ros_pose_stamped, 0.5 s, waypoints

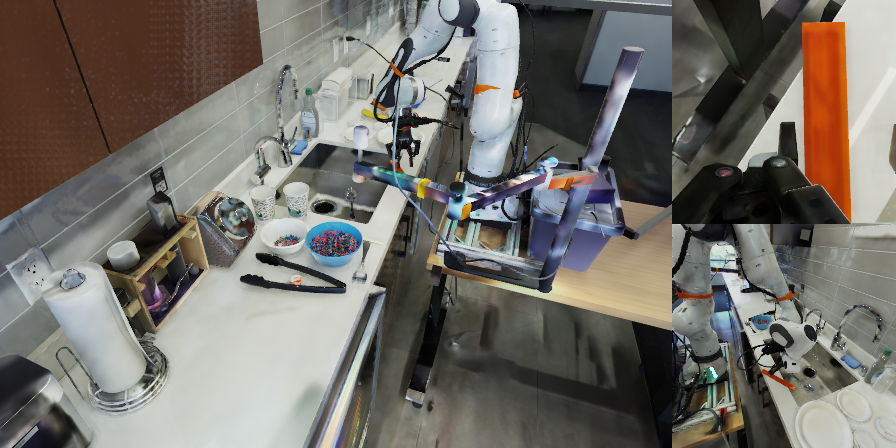R 293 -134 54, -28 38 -88, 82 57 -2, 50. Camera -17 1316 868, 31 -74 -60, -92 -38 0
pose: {position: {x: 0.2932, y: -0.1336, z: 0.0537}, orientation: {x: -0.451, y: -0.859, z: -0.105, w: 0.220}}
gripper: {position: 0.0498}

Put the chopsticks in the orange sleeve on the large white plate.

pose: {position: {x: 0.2980, y: -0.1408, z: 0.0037}, orientation: {x: -0.445, y: -0.865, z: -0.106, w: 0.207}}
